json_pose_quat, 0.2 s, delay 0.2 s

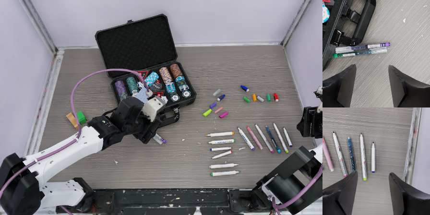R 224 -475 151, 70 6 -71, 10 -100 1, 49. L 234 74 130, 47 -52 -71, -75 -67 0, 49. Camera -159 8 951, 50 2 -86, -1 -100 -3
{"right": {"position": [0.224, -0.475, 0.151], "rotation": [0.015, -0.923, -0.046, -0.381], "gripper": 0.049}, "left": {"position": [0.234, 0.074, 0.130], "rotation": [0.154, 0.844, -0.378, 0.348], "gripper": 0.049}}

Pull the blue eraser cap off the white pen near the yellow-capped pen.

{"done": true}
